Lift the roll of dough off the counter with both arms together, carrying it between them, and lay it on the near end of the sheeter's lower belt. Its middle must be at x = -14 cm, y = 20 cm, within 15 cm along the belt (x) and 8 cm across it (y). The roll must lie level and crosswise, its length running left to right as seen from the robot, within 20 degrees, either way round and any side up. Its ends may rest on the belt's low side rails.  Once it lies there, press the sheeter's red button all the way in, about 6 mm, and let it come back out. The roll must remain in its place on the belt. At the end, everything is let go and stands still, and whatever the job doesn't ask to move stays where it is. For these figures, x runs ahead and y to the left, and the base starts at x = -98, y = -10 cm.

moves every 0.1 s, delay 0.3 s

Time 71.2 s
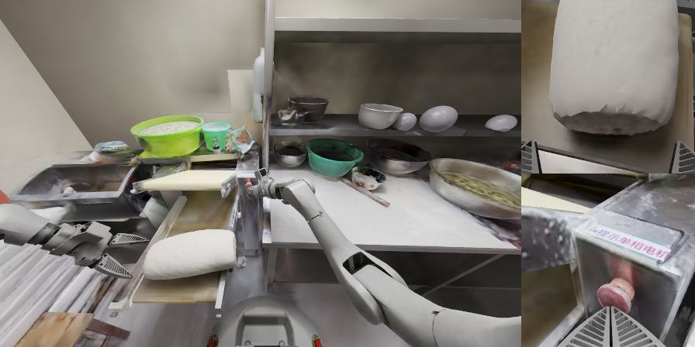C535 R480639410454558567583500556000e546600277 L381651321555583513520502402119e373541251 E500536

R500500502
R500501502
R500501503
R500501502
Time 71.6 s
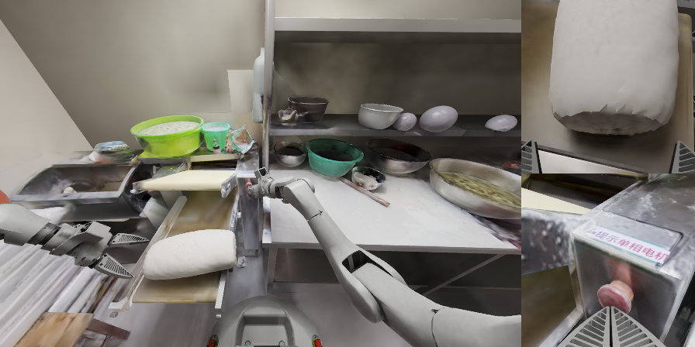C535 R480639411454558567583500556000e546600278 L381651321555583513520502402119e373541251 E500536

R500500500
hold
R500500499
R501500498
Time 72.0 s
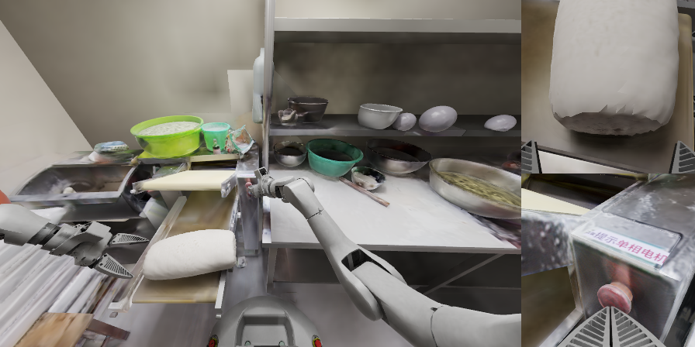C535 R480639411454558567583500556000e546600278 L381651321555583513520502402119e373541251 E500536

hold
R501501492
R502502485
R507500474499500500540
R511498467499500499540
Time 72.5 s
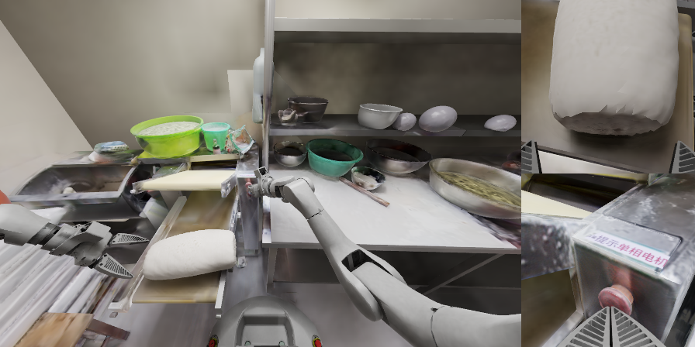C535 R479638411454557568583500556000e546600277 L381651321555583513520502402119e373541251 E500536

R509501478499500499539
R505506490498500499516
R504506497498501500507
R503504498
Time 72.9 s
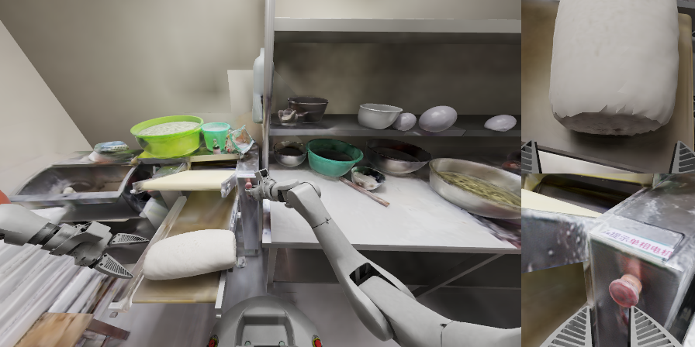C535 R480635403453557568582500557039e548603272 L381651321555583513520502402119e373541251 E500536

R501503498
R500503497
R500503498
R500502499
